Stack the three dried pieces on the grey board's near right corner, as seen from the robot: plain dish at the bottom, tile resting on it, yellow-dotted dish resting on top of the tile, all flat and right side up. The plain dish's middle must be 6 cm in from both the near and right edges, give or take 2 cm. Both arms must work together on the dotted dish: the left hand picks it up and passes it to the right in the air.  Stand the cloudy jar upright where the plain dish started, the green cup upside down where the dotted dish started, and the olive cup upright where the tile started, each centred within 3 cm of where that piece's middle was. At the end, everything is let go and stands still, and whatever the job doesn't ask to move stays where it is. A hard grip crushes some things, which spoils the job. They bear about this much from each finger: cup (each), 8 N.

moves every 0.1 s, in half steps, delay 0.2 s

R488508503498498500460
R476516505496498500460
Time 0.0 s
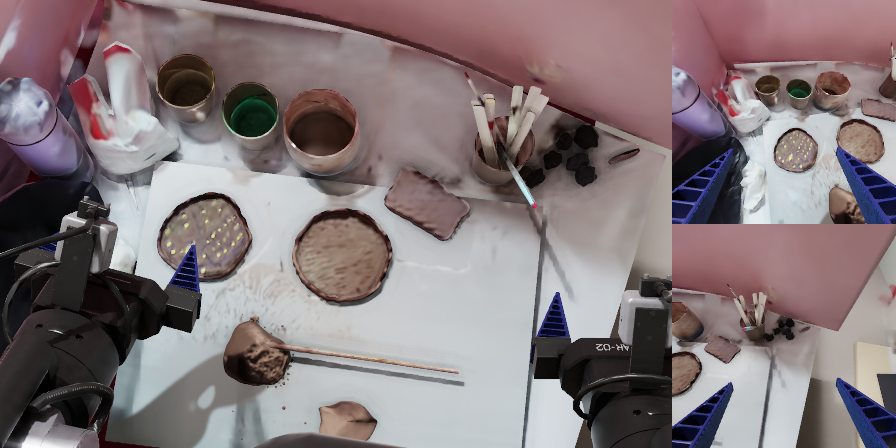C576 R570761296502559581600497499104e561717175 L458763310523559578596498473103e431717192

R457528513492496500460
R443536516488494501460e518516535
R443532516490492501471e532512534
R443532516490490499488
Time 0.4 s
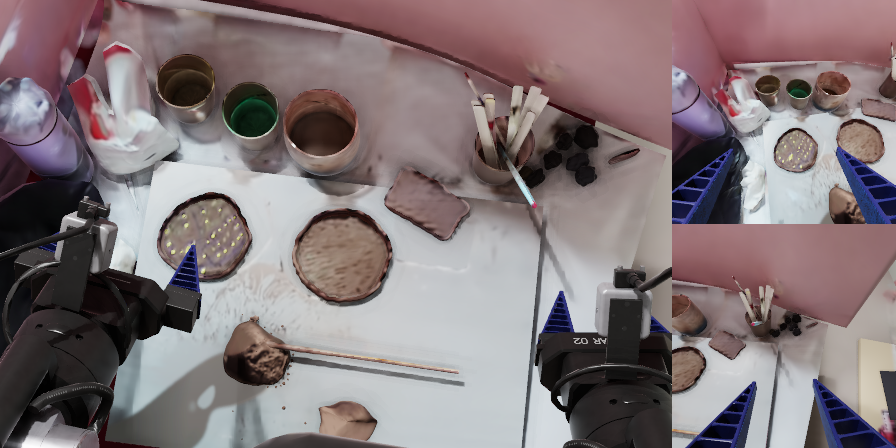C576 R564765297501562578600497501049e559719178 L458763310523559578596498473103e431717192

R441538516488492501500
R437538518488494501500e507516548
R465522510492496498500e530508534
R461522510494492498500
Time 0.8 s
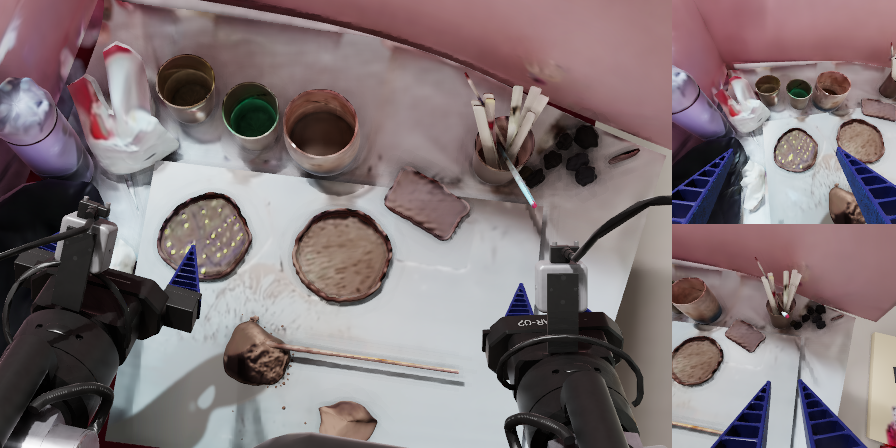C576 R552773301497568573600498506029e561722186 L458763310523559578596498473103e431717192

R451534513490494499500
R437540516488494501500e501512556
R463522512494496500500e527504542
R465522510492492498500
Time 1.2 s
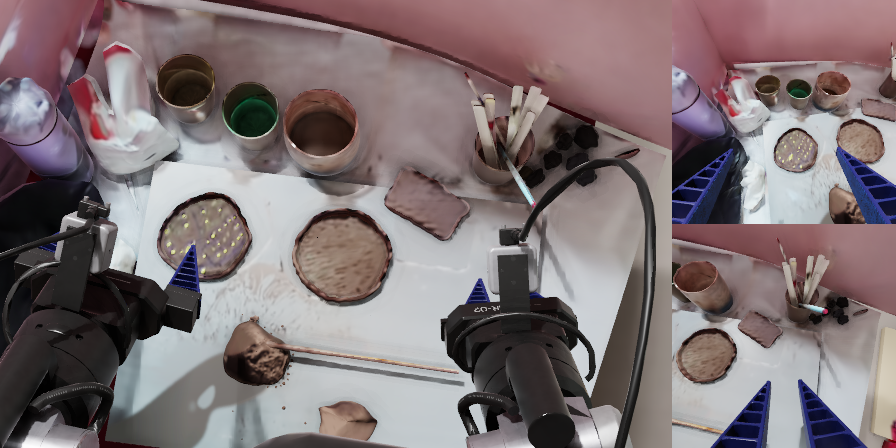C576 R543779303495573568600498509029e562724194 L458763310523559578596498473103e431717192

R451534513488492499500
R437538518488492501500
R465524510494496498500e517500547
R469522510494496498500e527498550
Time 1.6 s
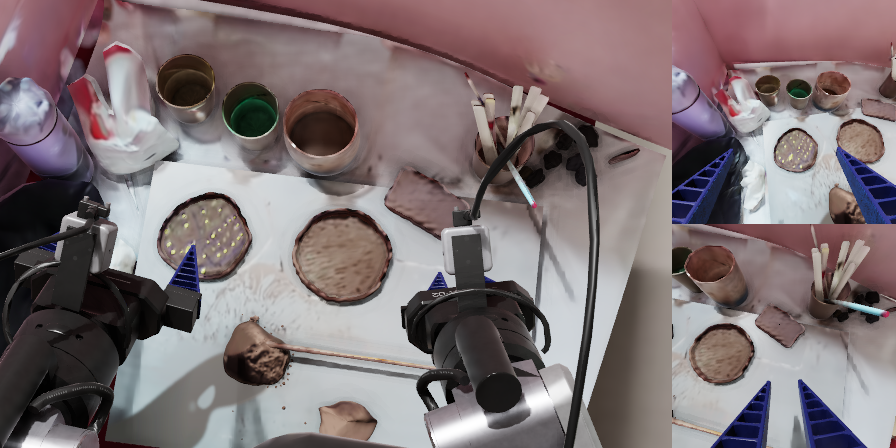C576 R533785306492578563599499514029e563725203 L458763310523559578596498473103e431717192

R463528512492494497500
R457528513492494500500
R466524508494496500500e507494546
R480516505e521492541
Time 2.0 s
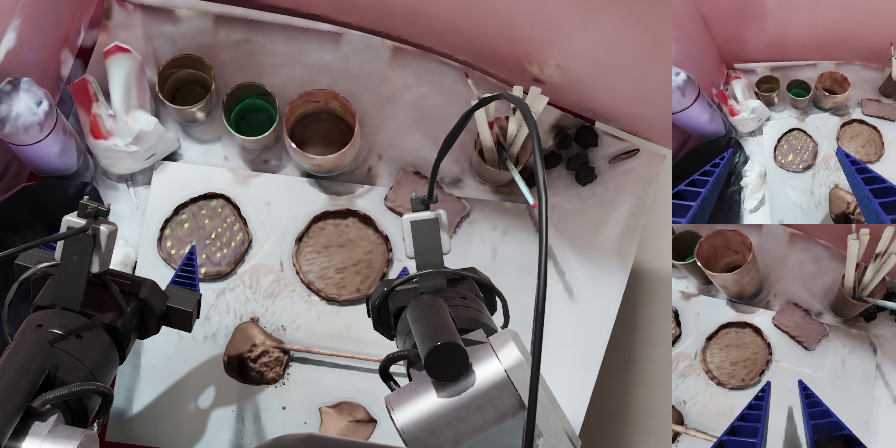C576 R525790308490581558599500517029e563725213 L458763310523559578596498473103e431717192

R491514509498496496500
R495518508
R495516508
R494514506e518492527
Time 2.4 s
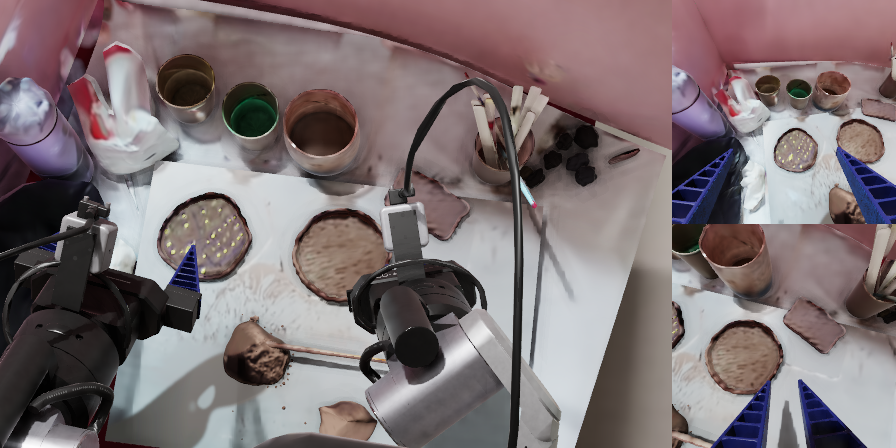C576 R521793310490582556598500518029e565724220 L458763310523559578596498473103e431717192

R496512506e522490531
R498512508
R494514506
R496512504
